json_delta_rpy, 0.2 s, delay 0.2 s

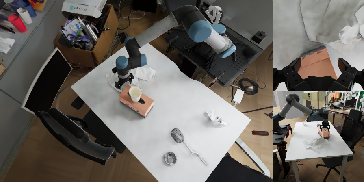R 754 -179 141, 0 0 -100, -99 14 0, 85. Camera 1108 362 1288, -30 -35 -89, -75 67 -1

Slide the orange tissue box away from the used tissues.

{"arm": {"position": {"x": 0.4, "y": -0.2, "z": -12.1}, "grip": 1.00}}
